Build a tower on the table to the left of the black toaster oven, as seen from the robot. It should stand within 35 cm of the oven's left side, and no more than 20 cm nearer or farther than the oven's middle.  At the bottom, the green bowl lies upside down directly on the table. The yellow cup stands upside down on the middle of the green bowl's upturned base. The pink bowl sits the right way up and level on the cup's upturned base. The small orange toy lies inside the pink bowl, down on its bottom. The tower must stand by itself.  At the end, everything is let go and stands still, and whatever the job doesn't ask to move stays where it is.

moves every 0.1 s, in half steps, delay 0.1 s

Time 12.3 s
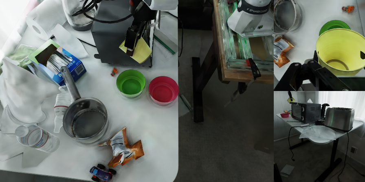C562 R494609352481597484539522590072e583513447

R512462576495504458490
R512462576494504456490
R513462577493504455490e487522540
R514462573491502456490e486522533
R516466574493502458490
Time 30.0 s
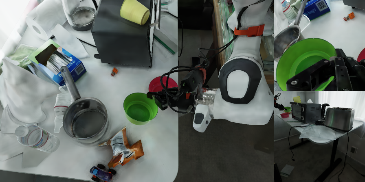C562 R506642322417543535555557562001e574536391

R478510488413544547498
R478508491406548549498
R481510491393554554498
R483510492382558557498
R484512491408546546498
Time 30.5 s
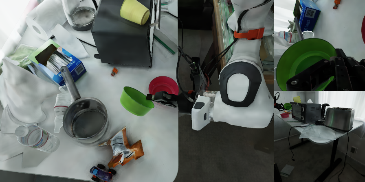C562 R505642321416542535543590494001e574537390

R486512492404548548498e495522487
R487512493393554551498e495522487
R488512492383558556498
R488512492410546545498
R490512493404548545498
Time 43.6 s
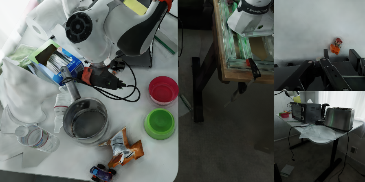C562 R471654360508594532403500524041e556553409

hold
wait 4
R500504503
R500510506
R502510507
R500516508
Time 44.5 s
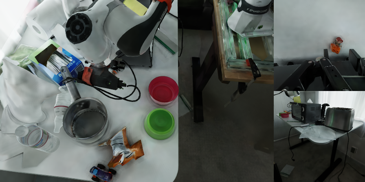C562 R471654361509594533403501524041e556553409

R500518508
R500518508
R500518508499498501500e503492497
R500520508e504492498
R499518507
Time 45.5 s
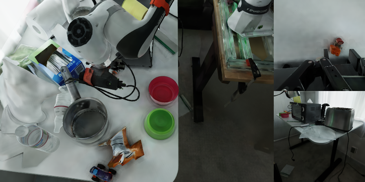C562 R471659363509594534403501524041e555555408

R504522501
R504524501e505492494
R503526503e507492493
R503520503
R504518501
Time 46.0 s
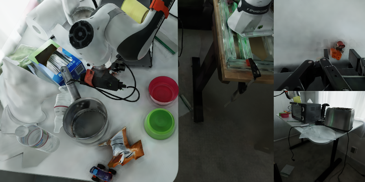C562 R471662364510594534403501524041e556555407

R504518501
R504522501
R504526501
R504530498
R504530498
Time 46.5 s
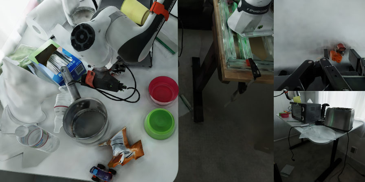C562 R471664364509594534403501524041e556556406

R504524498
R500500500500500500500
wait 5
R501498501
R501494501499496501500
R501494501499496501460
R501494501499498501460
R501494501499498501461
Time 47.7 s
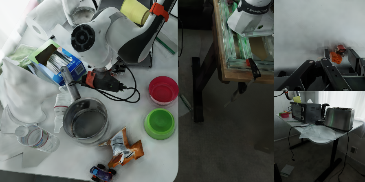C562 R471664364509594534403501523029e556556406

R501496501499498501470
R503496500499498501479
R503496500499498501480
R503496500499500501480
R503496500499500501480
R504498501
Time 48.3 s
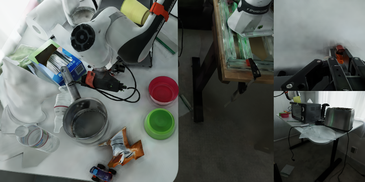C562 R471664364509594534403501522019e556556406

R503498503
R503500503
R502500504
R506482500500492500490
R511464494497484500490
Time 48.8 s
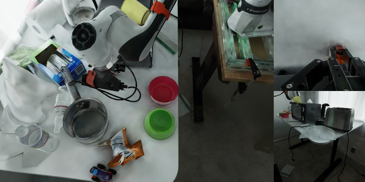C562 R471663364508594533402501522019e557553407

R533444482496468499490
R554430471494458500490
R572432469497452500490
R584440468500448503490e554390515
R574456479500456503490e550410511
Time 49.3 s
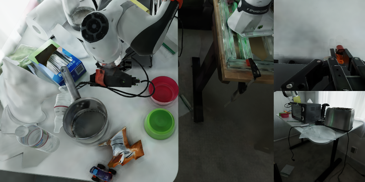C562 R479654357502595530400502501019e561541409

R574468479502456504490
R575472474502454504490
R565476473502458504490
R570476469503456506490
R569474466503454506490
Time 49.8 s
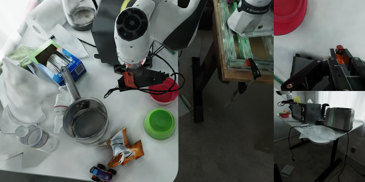C562 R494650352495596528403502476019e569529411

R558476469503458506490
R561476464503456506490
R562476459503454506490
R554480462503458506490
R558482458505456507490
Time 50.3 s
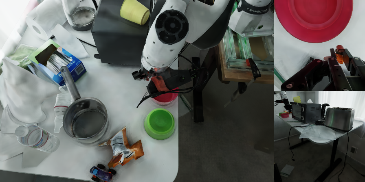C562 R509648346488596527411502454019e576521411

R559484454503454508490
R552484455503458508490
R549498456503458508490
R546510456505456510490
R525508464503466508490
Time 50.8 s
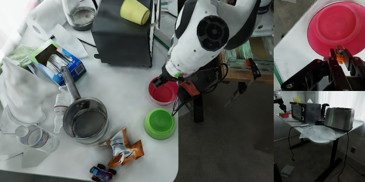C562 R521649340480595525425502434019e580518410

R507522471503476506490
R488528478500486506490
R475534480499490504490e483524477
R472532477499494504490e481526477
R475534474499494504490
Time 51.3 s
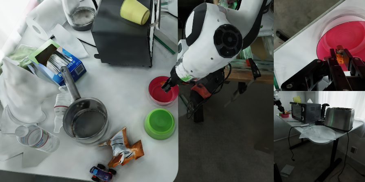C562 R525654341478594525430502428019e581518409

R476530470499494504490
R475528468497494506490
R475526468497496506490
R475522468497498506490
R475520468497498506490
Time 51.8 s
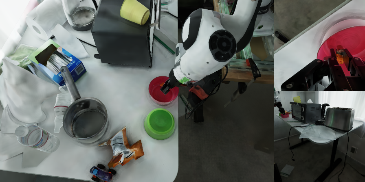C562 R525659341478594525431503427019e579520408

R473520467497498506490
R473522467499498507490
R473520467499498507490
R473516464499498507490
R472510463497498506490
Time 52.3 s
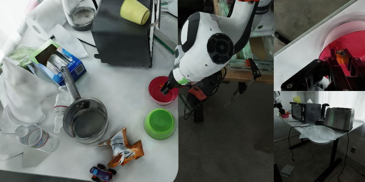C562 R525661342478594525431503427019e578521407

R472506463497498506490
R470504464497498506490
R470504464497498506490
R472504466
R476502473
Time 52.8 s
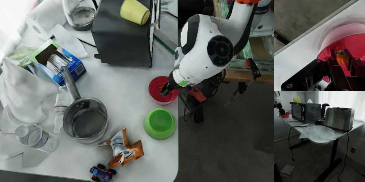C562 R524662340476594524432502427019e577522406

R481500482
R488496492
R494494500
R499494504
R503494506
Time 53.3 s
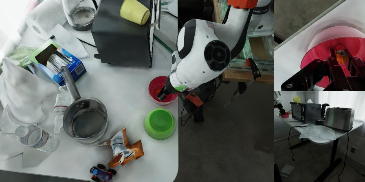C562 R521663336475594523432500427019e576524405

R505496507
R505496507
R503496506
R504494504
R503494503
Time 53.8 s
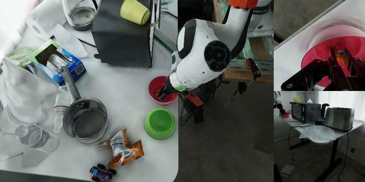C562 R521663337475594523432500427019e576524405

R503494503
R503494503
R503494503
R503496503
R503496503
R504498504
R506500503
R506500503
hold
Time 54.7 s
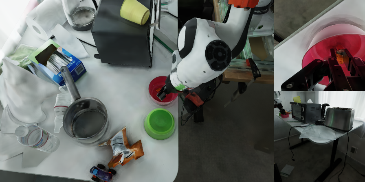C562 R521662337475594524432500427019e576524405

hold
hold
hold
hold
R499502499500500500514
R499502499500500500513
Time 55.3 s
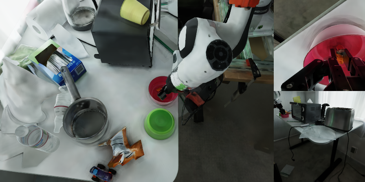C562 R522662338475594524432500427019e576523405

R499502499500500500513
R499502499500500500507
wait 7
R501476499
R504450496
R505424494
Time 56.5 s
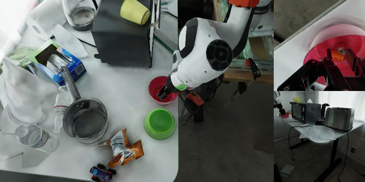C562 R522661337475594524432500427032e577522405

R507406495
R507392507
R506386517
R502378540501498496540
R498370561501498496540
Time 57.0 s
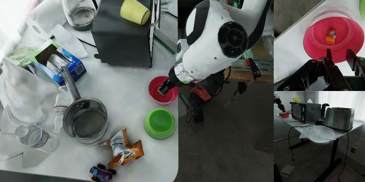C562 R521643336474594523431499428034e585515409

R492370585506496503540
R490372602509492508540
R490380614518488519536
R493386619524486527528
R494388622530484533519
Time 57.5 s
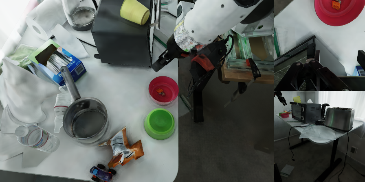C562 R516621350467590528433498426077e601505417

R487388624533482538511
R484392621533482538500
R481396615533484538500
R479412606530486533500
R475424594528486529500
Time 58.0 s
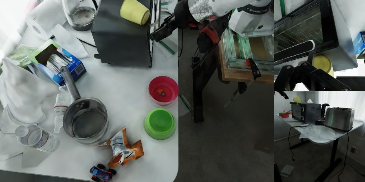C562 R512603369445573540440498420088e619499421

R479454570519490520500
R482476546513492515500
R486494527507494510500
R484504518505494507500
R482506513505494507500
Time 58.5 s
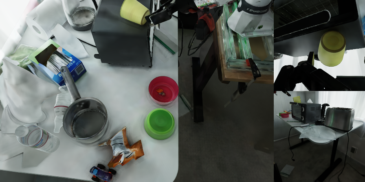C562 R509598379437563545443500418088e626498422

R482508511503494506500
R486508503
R490508499
R491508495
R493506493
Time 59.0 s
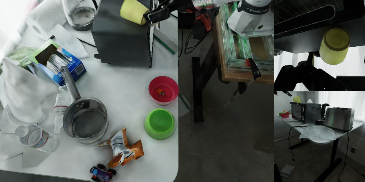C562 R508598381435560546443501418088e626498422

R493506493
R493506493
R493508493
R494506495
R497506497
R499502499
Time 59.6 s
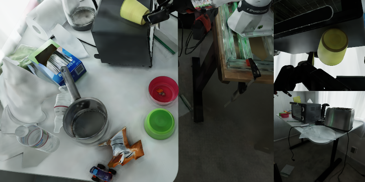C562 R507599380434561544445500417088e626498422

hold
hold
hold
R486514512
R473532524500502500500
R457548534
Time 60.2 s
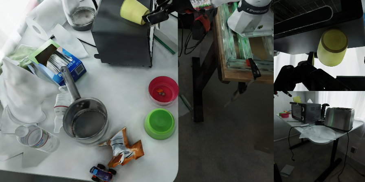C562 R506599381433560544445500417088e623498422

R449562540
R449562537
R450554530
R464534513
R476514500
